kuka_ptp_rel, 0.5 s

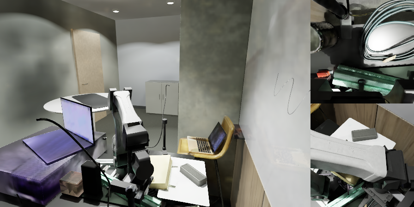R joints -50 84 57 -63 1 41, 152 -141 91, -1 -1 -100, -100 3 1, 44. Camera 367 -680 585, -27 93 -25, 96 28 0

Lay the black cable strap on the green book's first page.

PTP_REL {A1 -0.15, A2 1.01, A3 -2.18, A4 3.06, A5 -0.11, A6 0.39}
GRIP(44.1)
